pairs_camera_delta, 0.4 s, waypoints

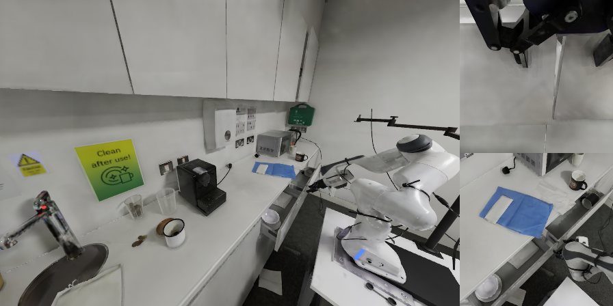R 699 329 1154, -50 54 68, 67 -26 70, 88. Camera 605, 0 -94 -35

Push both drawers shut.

position x=-60 y=-22 z=+45 rotation rx=+2.1 ry=-1.6 rz=+1.9
